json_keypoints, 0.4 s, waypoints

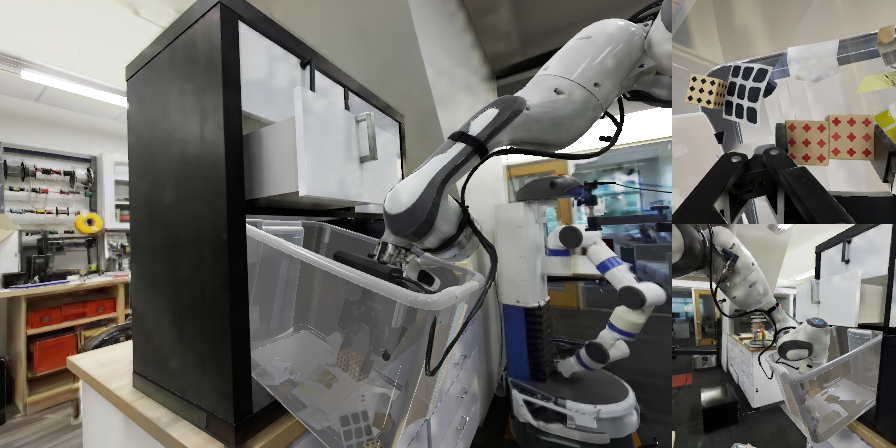R 674 58 109, 29 37 -88, 94 -28 20, 57. Camera 376 521 337, 57 -82 4, -82 -57 -5
{"arm": {"points": [639.0, 14.5, 215.3, 638.0, 69.3, 101.7, 710.7, 47.6, 117.0]}}

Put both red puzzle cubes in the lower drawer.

{"arm": {"points": [604.4, 15.3, 293.0, 622.1, 36.7, 174.8, 657.0, 39.8, 186.4]}}
